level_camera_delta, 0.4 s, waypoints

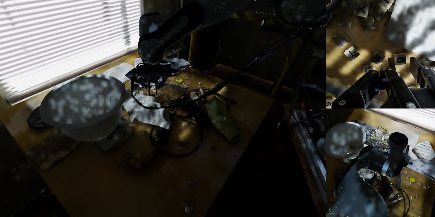R -43 521 707, 1 100 -1, -100 1 -9, 30. Camera 542, 1 66 75, 100 -1 0

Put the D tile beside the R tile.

R500507498501487501501
